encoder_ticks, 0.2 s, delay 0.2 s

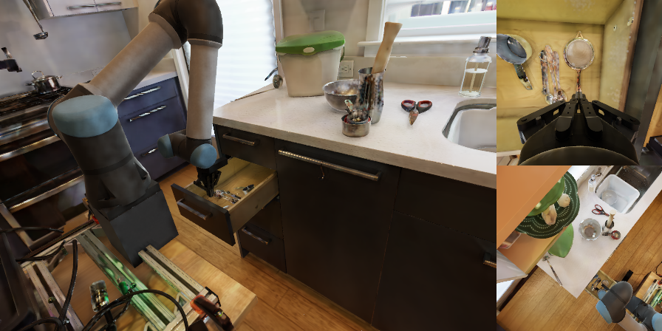R joints -184 -28 138 -195 -90 86, 327 107 -248, -9 0 -100, -100 0 9, 1. Camera -165 -643 369, 60 62 -51, 65 -74 -13
-50,1734,3617,-172,1021,3024,1

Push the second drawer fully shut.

-49,1704,3625,-150,1021,3026,0
